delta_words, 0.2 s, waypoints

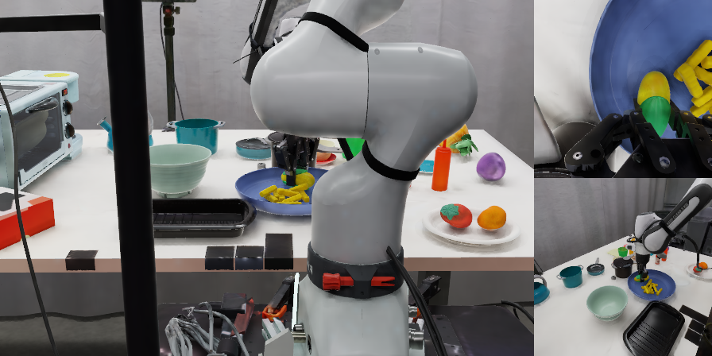R 67 452 1381, 0 100 0, -65 0 -76, 34. Camera 480, 0 31 95, 100 0 0

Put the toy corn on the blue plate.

R right 0 tipaway 0 open 20
